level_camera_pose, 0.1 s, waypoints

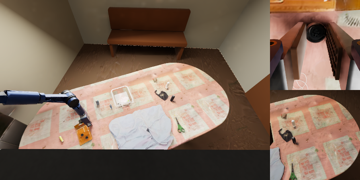R 508 228 301, -1 63 78, 100 -1 1, 75. L -365 912 359, 0 100 -1, -49 0 87, 19. Base. Camera 929, 0 79 61, 100 1 0
R627557325499563578600499501075 L409728340500600499451500587019 B500500500

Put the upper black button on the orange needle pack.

L408722339500600501452499588014
